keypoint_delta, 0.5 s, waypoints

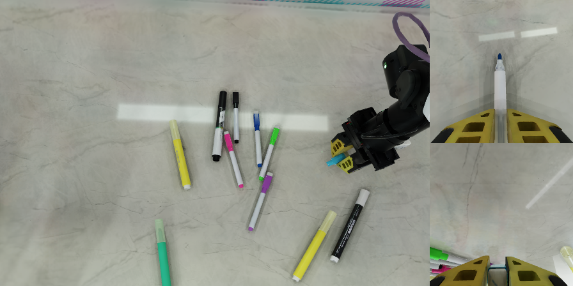R 228 708 235, -41 91 -12, 40 6 -91, 12. L -417 724 159, 7 81 58, 99 3 -15, 8. Camera 755, 0 94 35, 100 0 0

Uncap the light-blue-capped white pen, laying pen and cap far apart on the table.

R503530499509501477500497498 L500517497504495503520497501
